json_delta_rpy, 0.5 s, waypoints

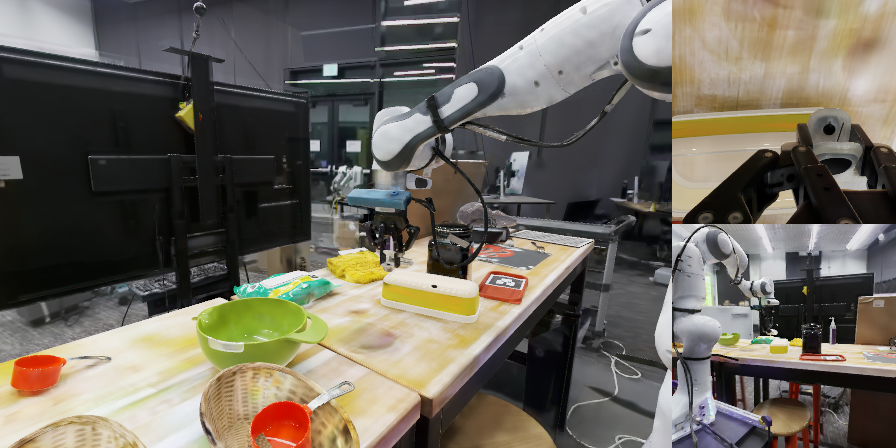R 551 6 120, 1 -3 -100, 94 33 0, 33. Camera -24 605 361, 78 -59 -18, -60 -80 1

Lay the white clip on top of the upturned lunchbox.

{"arm": {"position": {"x": -36.5, "y": -63.9, "z": 0.0}, "rotation": {"roll": 1.7, "pitch": 0.8, "yaw": 1.8}, "grip": 0.00}}
